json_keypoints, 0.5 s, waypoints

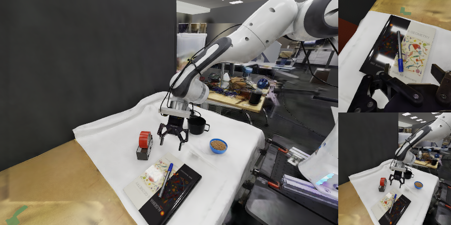R 527 358 142, -23 58 -78, 93 37 1, 88. Camera 228 668 591, 60 -62 -51, -73 -69 -2
{"arm": {"points": [554.0, 288.3, 236.1, 476.3, 337.9, 142.1, 576.9, 378.3, 142.7]}}

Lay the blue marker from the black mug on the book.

{"arm": {"points": [551.1, 287.0, 243.6, 472.9, 335.4, 149.5, 573.2, 375.8, 149.1]}}
